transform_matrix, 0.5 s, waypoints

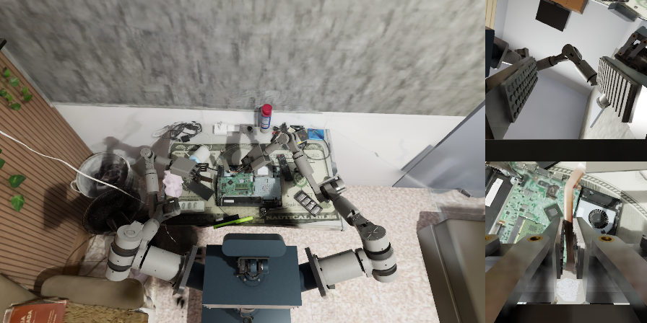R 510 45 105, -7 59 -80, 94 30 14, 8. L 422 171 209, -31 -95 2, 88 -30 -38, 53. Camera -162 29 1341, 51 0 -86, 2 -100 1
right matrix: -0.321 0.944 -0.068 0.510 0.748 0.298 0.593 0.045 0.580 0.139 -0.802 0.105; gripper: 0.008
left matrix: -0.366 0.877 -0.311 0.422 0.097 -0.296 -0.950 0.171 -0.925 -0.378 0.023 0.209; gripper: 0.053

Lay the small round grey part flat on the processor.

right matrix: 0.014 1.000 -0.009 0.503 0.923 -0.010 0.385 0.078 0.385 -0.014 -0.923 0.069; gripper: 0.004
left matrix: -0.366 0.877 -0.310 0.422 0.097 -0.296 -0.950 0.171 -0.925 -0.378 0.023 0.209; gripper: 0.055
